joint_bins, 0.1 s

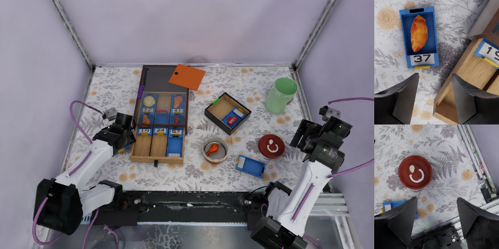R joints -36 44 53 -56 -7 -8, 175 -409 216, 63 -29 -72, -42 -91 0, 64. L joints -16 63 35 -34 -26 -37, 240 301 90, 54 31 -78, 48 -88 -2, 53. Camera -174 -3 966, 49 3 -87, 1 -100 -2

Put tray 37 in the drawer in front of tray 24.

128 128 128 128 128 128 188 129 127 126 130 127 128 157
